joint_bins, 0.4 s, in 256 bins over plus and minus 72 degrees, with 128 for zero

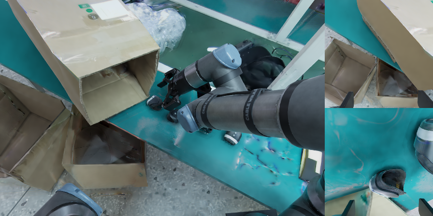R joints -62 -114 -126 -6 121 131, 490 -41 56, 7 62 -78, -99 11 0, 87. L joints -44 -54 -110 -85 71 42, 376 378 433, 49 2 -87, 0 -100 -3, 88. Camera 77 9 756, 46 -8 -88, -8 -100 4

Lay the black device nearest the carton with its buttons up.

131 116 131 144 129 135 254 128 128 128 128 128 128 255
